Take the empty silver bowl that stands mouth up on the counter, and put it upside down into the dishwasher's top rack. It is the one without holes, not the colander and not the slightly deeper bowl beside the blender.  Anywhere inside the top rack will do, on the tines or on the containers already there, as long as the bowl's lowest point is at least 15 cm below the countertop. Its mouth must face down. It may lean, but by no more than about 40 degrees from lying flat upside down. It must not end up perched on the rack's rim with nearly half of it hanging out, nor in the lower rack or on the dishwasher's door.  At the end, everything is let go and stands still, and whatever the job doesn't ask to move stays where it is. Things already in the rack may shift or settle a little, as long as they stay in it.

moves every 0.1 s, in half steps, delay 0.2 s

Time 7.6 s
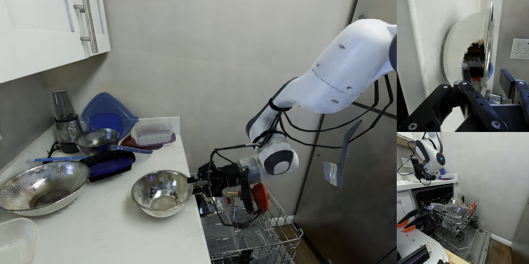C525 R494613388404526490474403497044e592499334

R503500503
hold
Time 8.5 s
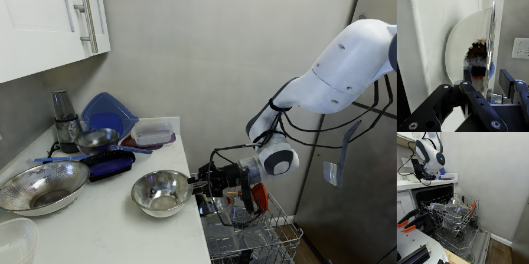C525 R494614388404527490474404497033e592499334

R501498499499500501476
R501498499499500501485
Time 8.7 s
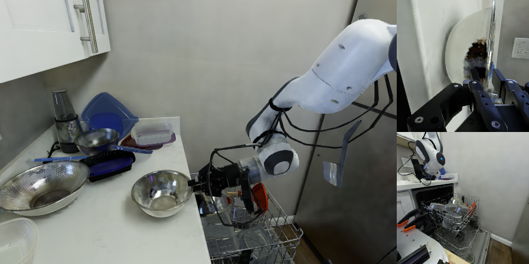C525 R494614388404527490474404497015e592499334

R500496497499500501493
R500496497499500501495
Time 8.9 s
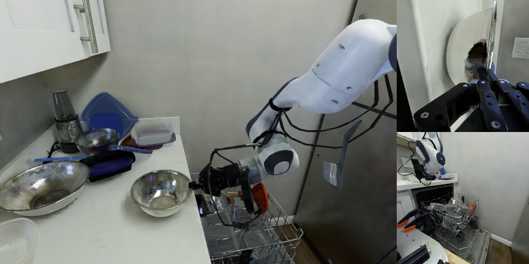C525 R494614388404527491473404497005e592499334

R500496497499500501495
R499496499499500501495
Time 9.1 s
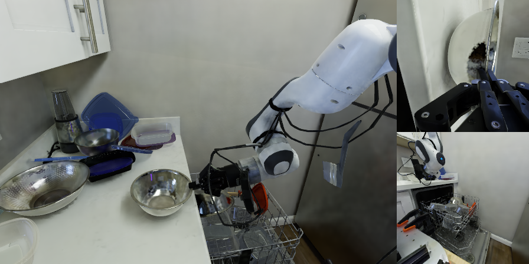C525 R494614388404527491473404497005e592499334

hold
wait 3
R503484500
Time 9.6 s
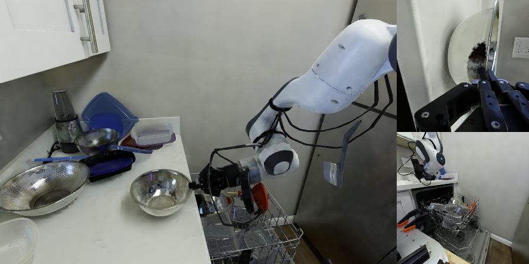C525 R494614388404527490474404498005e592499334

R504470501
R517444502
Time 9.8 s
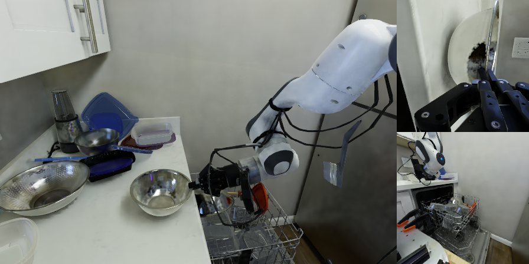C525 R494614388404526490474404498005e592499334

R531422501
R543424501
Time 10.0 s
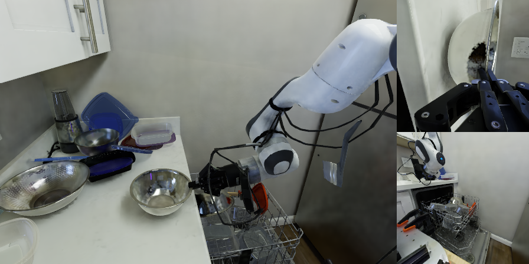C525 R494612389404525491475403499005e594499334

R551434498
R542456495
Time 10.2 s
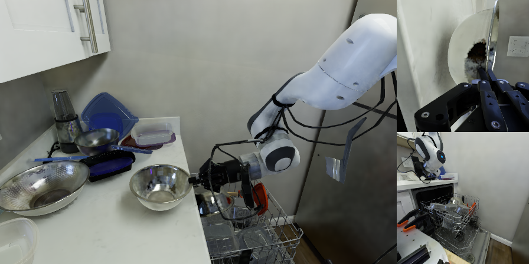C525 R495607390403524490476403499005e597497332

R532478492
R519492491
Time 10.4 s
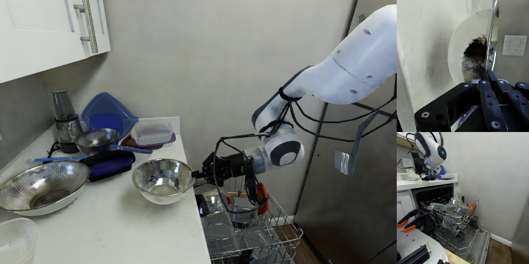C525 R498602390403524491476403499005e601495330

R514500491503498494495
R511502494503498494495
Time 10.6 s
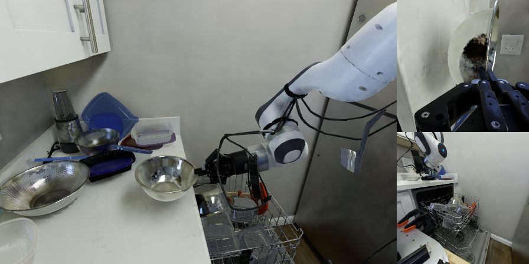C525 R499601390403524491477403499005e603495329

R510500495503498494495
R507498495
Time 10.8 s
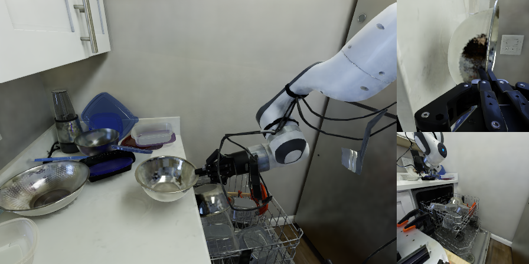C525 R500601389403524491476403499005e603494329

R506496497
R503496497
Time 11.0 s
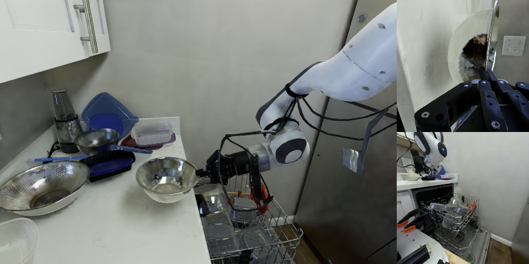C525 R500602389404526491475403498005e604494329

hold
hold
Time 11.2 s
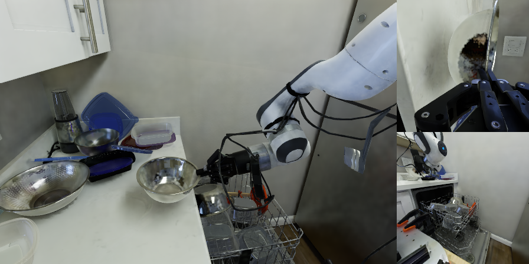C525 R501601389404526491474403497005e604494328

hold
hold
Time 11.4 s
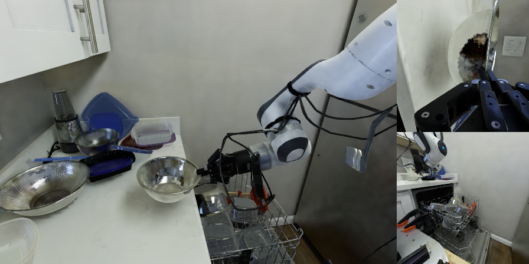C525 R501601389404526491474403497005e605494328

hold
hold
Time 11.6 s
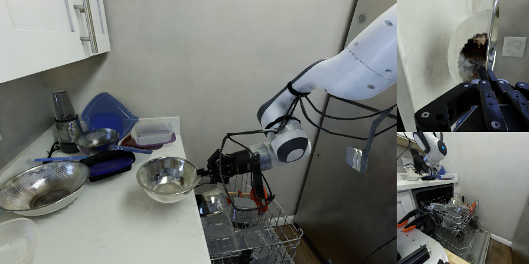C525 R501601389404526490474403497005e605494328

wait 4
R512498508
R526494516
R555488529493500499495
R580480540484500499495
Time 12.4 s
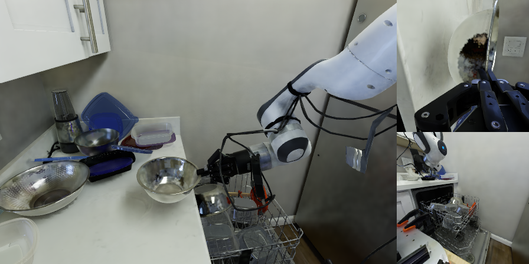C525 R502601389404527491473404498005e605494328

R603474554459504498495
R616472560437506494495
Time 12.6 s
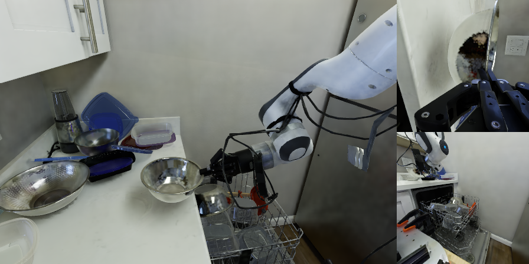C525 R506602392405529490471404500005e606494329

R613480560422508491495
R600488559413510488495
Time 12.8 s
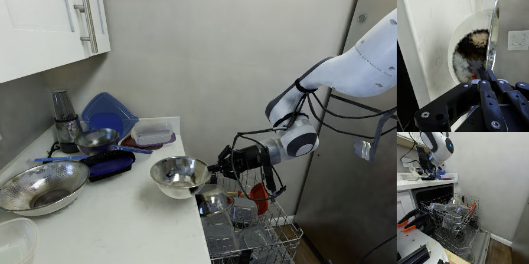C525 R515601396405529488469406513005e609494329

R587504558409510484495
R579520562407508480495
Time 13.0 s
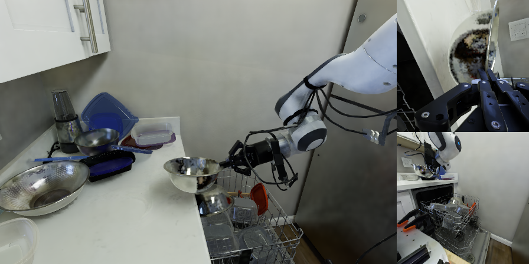C525 R524599401406529485467412533005e611494331

R574538565407506477495
R572548569406506476495
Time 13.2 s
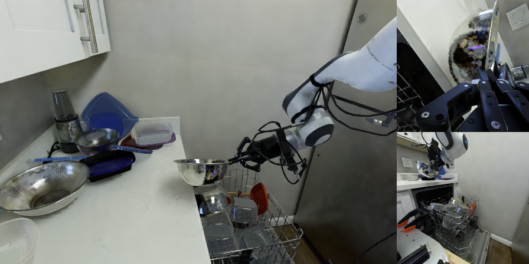C525 R531599404406529482465423554005e611494333

R572558569405506473495
R571566568407506472495
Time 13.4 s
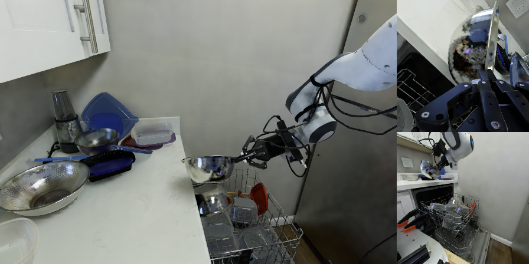C525 R537601409407530478463439571005e608496338

R568572568407508469495
R567576566407508469495
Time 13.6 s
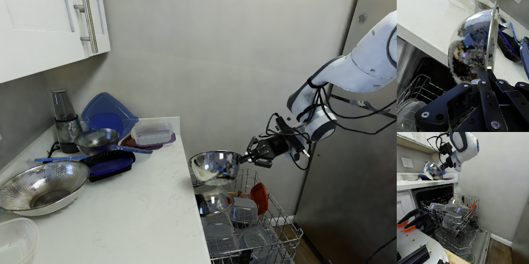C525 R543604413409531474462460583005e605500344

R565580562406508466495
R565582559408506464495
